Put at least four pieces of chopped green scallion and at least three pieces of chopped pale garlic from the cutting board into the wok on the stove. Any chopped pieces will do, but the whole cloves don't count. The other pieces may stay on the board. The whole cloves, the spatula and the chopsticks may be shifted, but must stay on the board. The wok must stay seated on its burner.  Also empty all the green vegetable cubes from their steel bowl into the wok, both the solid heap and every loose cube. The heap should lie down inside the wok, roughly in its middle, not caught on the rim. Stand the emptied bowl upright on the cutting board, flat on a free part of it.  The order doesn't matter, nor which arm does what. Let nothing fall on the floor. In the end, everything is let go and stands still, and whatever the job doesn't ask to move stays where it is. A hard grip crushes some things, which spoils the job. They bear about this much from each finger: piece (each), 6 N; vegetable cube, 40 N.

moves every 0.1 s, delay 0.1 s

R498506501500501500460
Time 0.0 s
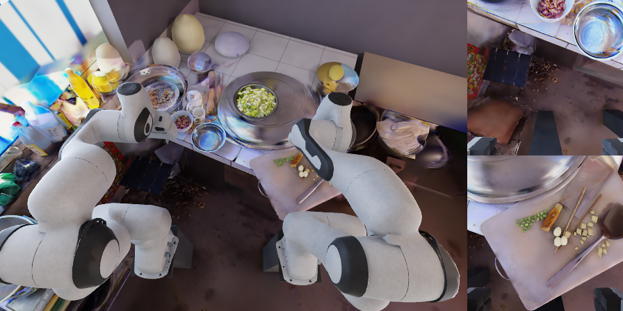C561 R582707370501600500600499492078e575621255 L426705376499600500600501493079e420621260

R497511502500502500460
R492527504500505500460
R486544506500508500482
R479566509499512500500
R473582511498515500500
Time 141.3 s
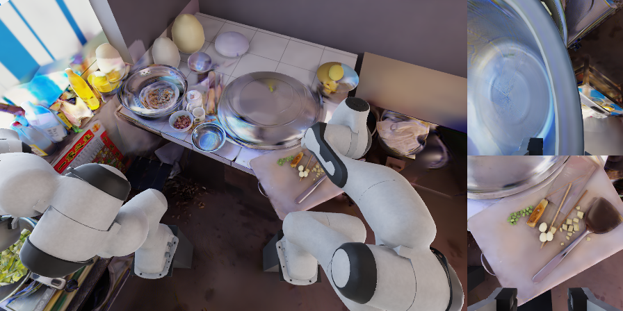C561 R594707365501600500600499493038e578623251 L335688289500557418596524517010e430616275

L515518595537516518491
L515517597536516516491
L515516596535516514491
L521515594534518512491
L527514592532520511492
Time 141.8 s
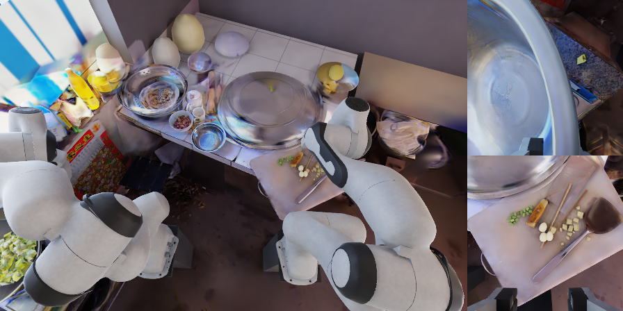C561 R594707365501600500600499493038e578623251 L338695325469584456593537506009e434621264

L538513588529523508493
L547512584526526506493
L557511577521529503493
L564509571517532502493
L571508563512535500493
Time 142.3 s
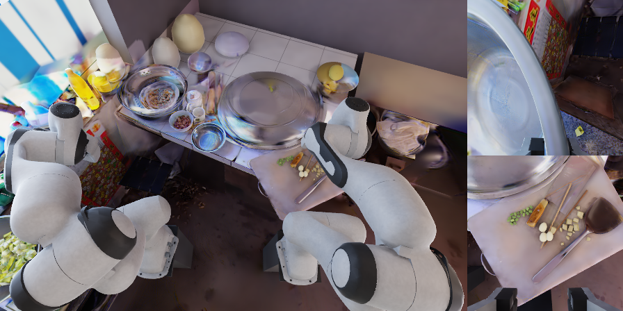C561 R594707365501600500600499493038e578623251 L353702358455589499588545484008e429622259

L575506557508537500493
L577505552505538500493
L579504550504539500493
L580504549503539499493
L580506548502539499493
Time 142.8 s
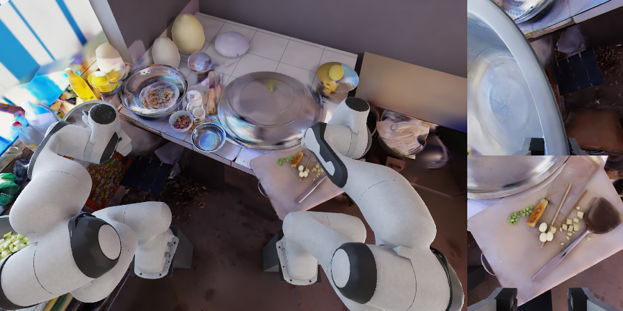C561 R594707365501600500600499493038e578623251 L382706380462588528569547445008e421622258

L582509544501538498493
L584513540500538498493e476486541
L587516532500537498493
L588517525500537498493
L588518515500535498493
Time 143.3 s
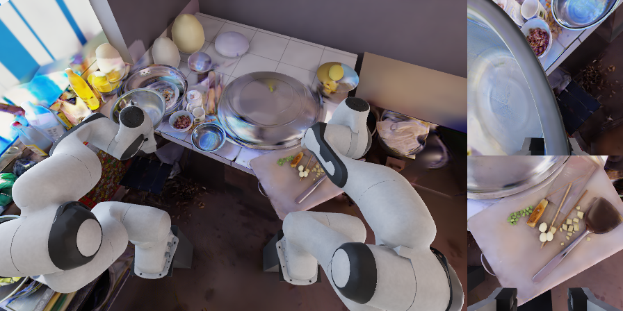C561 R594707365501600500600499493038e578623251 L416711393482588544530548418008e411619266

L587519507500533498493
L587520497499531498493
L587521490499529498493
L588521485499528498493
L589522484500528497493
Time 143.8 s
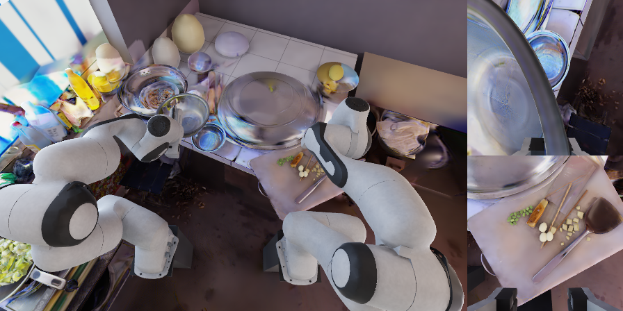C561 R594707365501600500600499493038e578623251 L450719391503588547490547412008e409616280

L589522483499528497493
L589524484499527498493
L590524486499527498493
L592523489499527498493
L593525489499527499493
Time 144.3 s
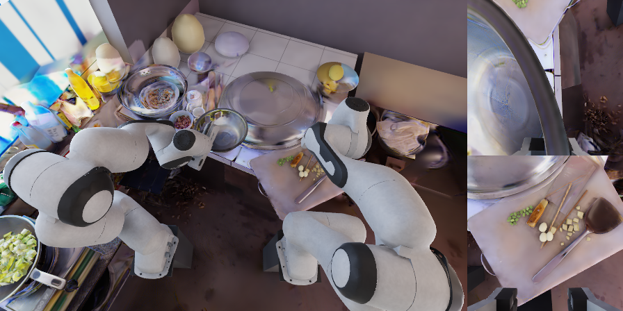C561 R594707365501600500600499493038e578623251 L483727380522588541456547423008e417614293

L594528488499526499493
L592533484500524499493
L591537480500523498493
L586543475499521498493
L582547472499519498493
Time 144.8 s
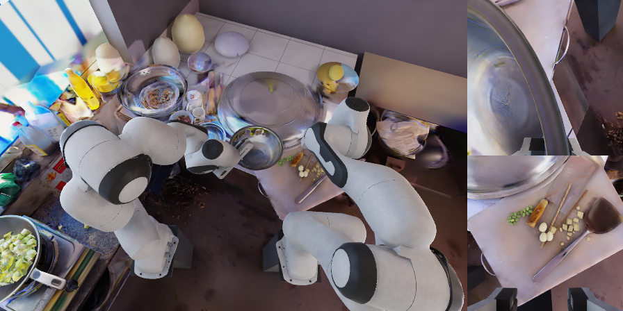C561 R594707365501600500600499493038e578623251 L514736368535589530431546445008e436617308

L572546474500516498493
L565544476500513498493
L550541486500508498493
L539538495500504498493
L525537505
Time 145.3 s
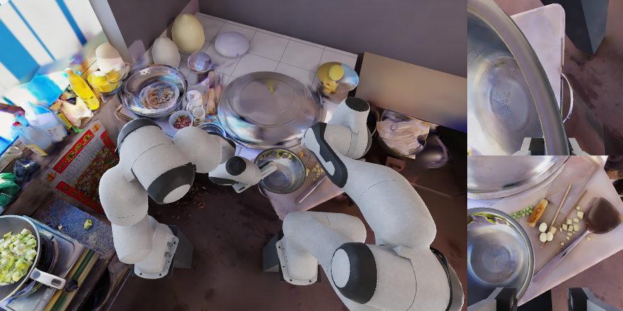C561 R594707365501600500600499493038e578623251 L536752354540589520419545462008e459625313

L516537510500498497493
L511532512500497497493
L510527511500497497493
L510520510500497497493
L510514510501497496493
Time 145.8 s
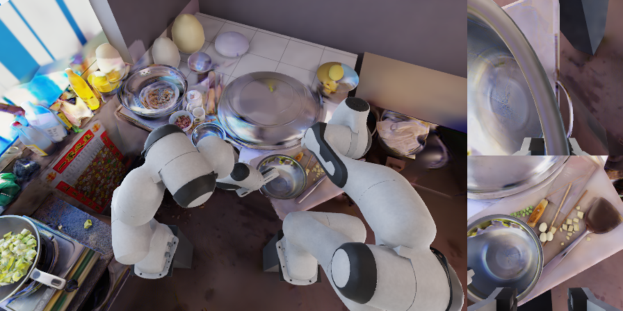C561 R594707365501600500600499493038e578623251 L539763353540590519418544464008e471633314

L509511509501497496493
L508512509500496497493
L507512508500496498493
L506512508500496498493
L506512507500496499493
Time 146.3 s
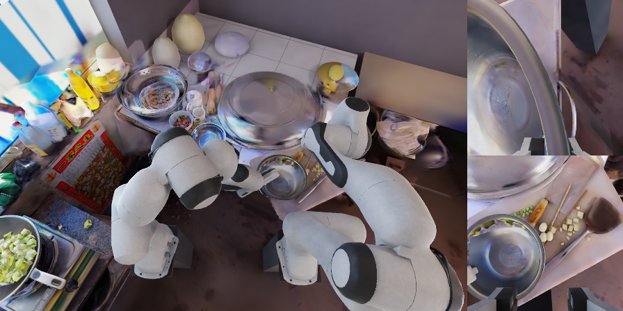C561 R594707365501600500600499493038e578623251 L540765353542589519419546464008e474636313

L505511507500496499493
L505511507500496499493
L504511507499496499493
L504511507499496499493
L503510507499496499493
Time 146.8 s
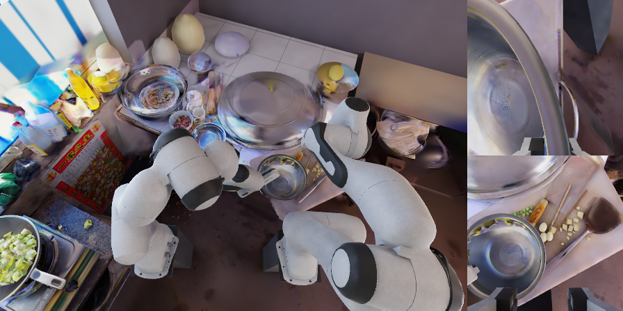C561 R594707365501600500600499493038e578623251 L541766354542588520419547464008e475636313

L502508505
L501506503
L500500500500500500493
L500500500
hold
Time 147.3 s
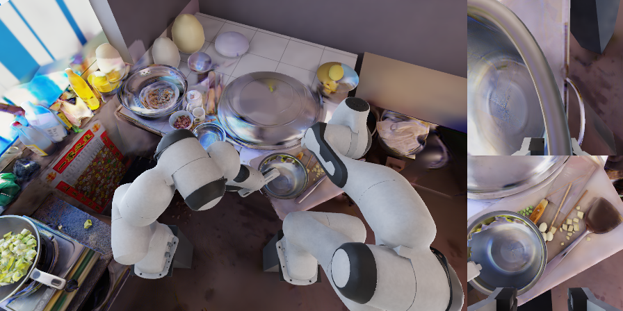C561 R594707365501600500600499493038e578623251 L542767355543588521421548463008e477638314

hold
L500500500500500500531
L500499500500500500531
L500499500500500500527
L500496499500500500505
L501494499
L501493499
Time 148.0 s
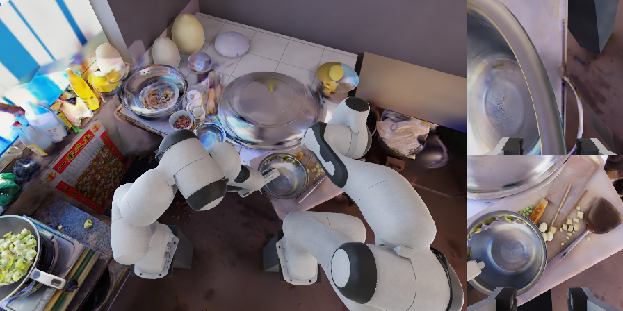C561 R594707365501600500600499493038e578623251 L542768356543588521420547463038e477639314

L498489498
L494484496
L486470492
L477458488
L464440489499498503500
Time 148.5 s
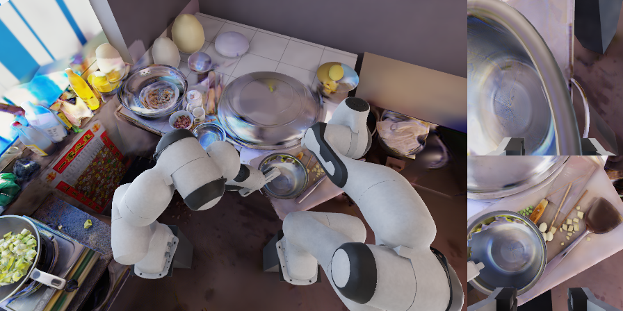C561 R594707365501600500600499493038e578623251 L542765356544587521421549462037e474636313

L453426491498497505500
L443416499498493506500
L451432501497494505500
L445430506497493507500
L437436508495492509500
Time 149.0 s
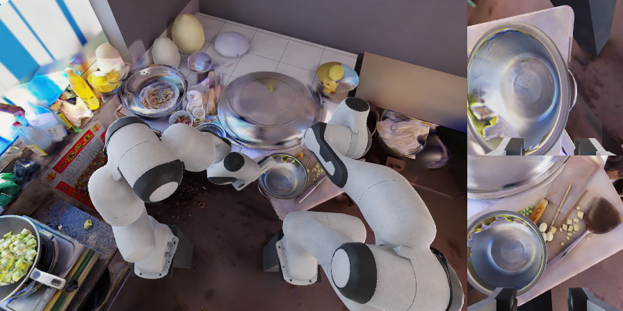C561 R594707365501600500600499493038e578623251 L533742357540589523423546455037e448621311

L429435508492489510500e410479431
L418435510491485509500e408486428
L410438513492483506500
L402455519494480505500
L400472520494478504500
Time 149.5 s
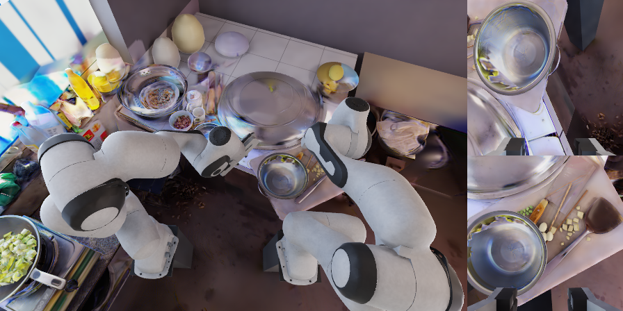C561 R594707365501600500600499493038e578623251 L510721366526594521430534437037e423614294

L401485521494476504516
L403491522494475504516
L405493522495475504509
L406492523495474504500
L407492523495474504500
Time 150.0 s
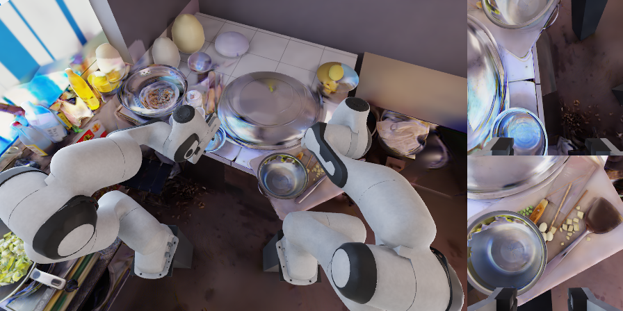C561 R594707365501600500600499493038e578623251 L475715379517597520452525416053e410616279

L408492523495474504500
L409492524494473504500
L410490526494473504500
L410490523493472504500
L409492520493472505500
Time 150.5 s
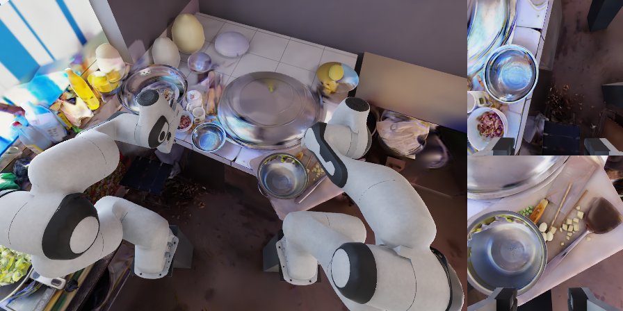C561 R594707365501600500600499493038e578623251 L441712389509598518482519403052e410617274

L407495511492471504500
L406497503491470504500
L407499489490469503500
L408500479490469502500
L413501466491469502500
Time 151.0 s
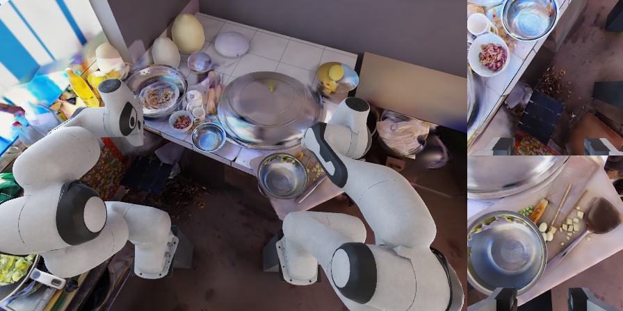C561 R594707365501600500600499493038e578623251 L407709392502599511519511402052e413617275

L416502457491470501500
L421502449492470500500
L424501443493471500500
L426500439493471500500
L428500437493471500500
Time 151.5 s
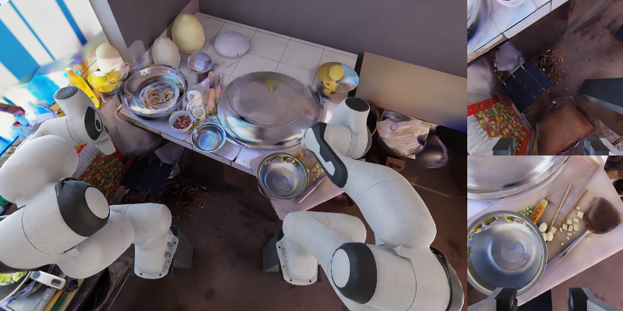C561 R594707365501600500600499493038e578623251 L375711377501600502555501416052e415617272

L433504434493471499500
L437509431493471500500
L445516426493472500500
L452522423493473500500
L462530421493475500500
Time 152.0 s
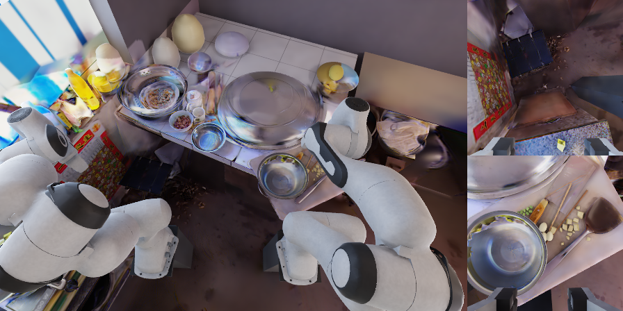C561 R594707365501600500600499493038e578623251 L349714353504600497581496441052e418618269

L471535421493476501500
L479535431494479501500
L484533440495482502500
L489526455496486502500
L492521465496490502500
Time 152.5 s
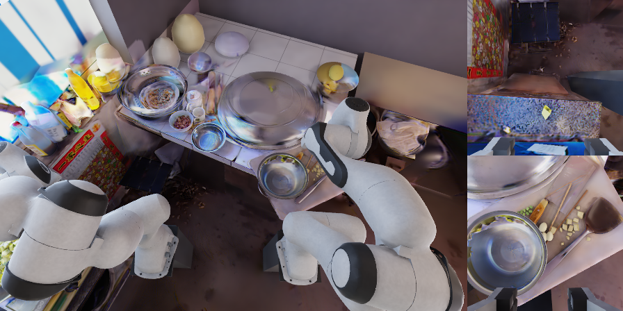C561 R594707365501600500600499493038e578623251 L338724326506600493594492467052e421618268

L495516476497493502500
L497513482497495502500
L499510487498496502500
L500508490498497502500e499501497
L501507492
